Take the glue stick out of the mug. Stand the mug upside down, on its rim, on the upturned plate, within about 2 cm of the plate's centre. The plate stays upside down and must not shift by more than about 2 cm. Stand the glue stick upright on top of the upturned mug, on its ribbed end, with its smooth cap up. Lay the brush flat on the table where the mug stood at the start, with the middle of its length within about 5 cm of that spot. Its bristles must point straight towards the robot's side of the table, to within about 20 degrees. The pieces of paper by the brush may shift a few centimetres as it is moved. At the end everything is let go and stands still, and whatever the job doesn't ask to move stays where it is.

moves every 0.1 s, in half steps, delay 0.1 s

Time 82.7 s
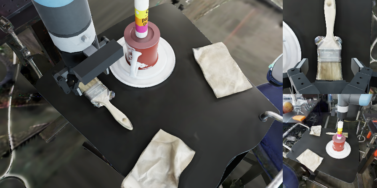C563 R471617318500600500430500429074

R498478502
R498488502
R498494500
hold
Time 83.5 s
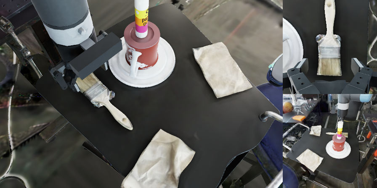C563 R470614318500600501430500429074

hold
hold
hold
hold
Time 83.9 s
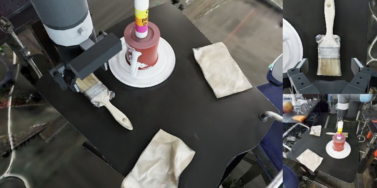C563 R470614318500600501430500429074

hold
hold
hold
hold
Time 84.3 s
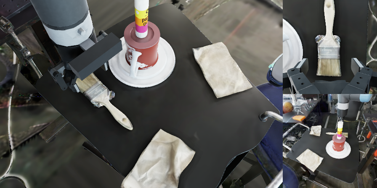C563 R470614318500600500430500429074

hold
hold
hold
hold
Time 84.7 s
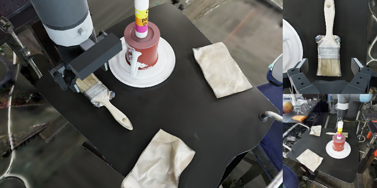C563 R470614318500600500430500429074

done
